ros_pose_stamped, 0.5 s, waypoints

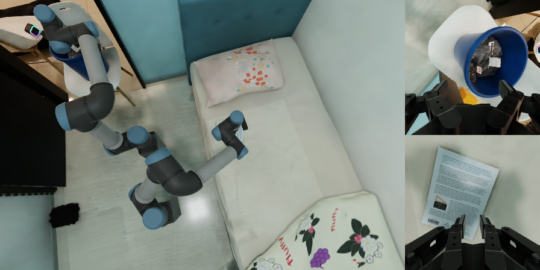R 582 139 114, 1 -1 -100, -1 -100 1, 24. L -224 842 435, -14 35 -93, -65 67 35, 82. Camera 296 -181 1401, 7 26 -96, 96 -27 0
right_pose: {position: {x: 0.5825, y: 0.1391, z: 0.1143}, orientation: {x: 1.000, y: -0.004, z: 0.005, w: 0.003}}
right_gripper: {position: 0.0244}
left_pose: {position: {x: -0.2239, y: 0.8415, z: 0.4353}, orientation: {x: 0.357, y: -0.914, z: -0.192, w: 0.004}}
left_gripper: {position: 0.0818}

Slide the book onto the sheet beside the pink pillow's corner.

right_pose: {position: {x: 0.5386, y: 0.0383, z: 0.1864}, orientation: {x: 1.000, y: -0.004, z: 0.009, w: 0.000}}
right_gripper: {position: 0.0850}
left_pose: {position: {x: -0.2236, y: 0.8415, z: 0.4352}, orientation: {x: 0.357, y: -0.914, z: -0.193, w: 0.005}}
left_gripper: {position: 0.0820}
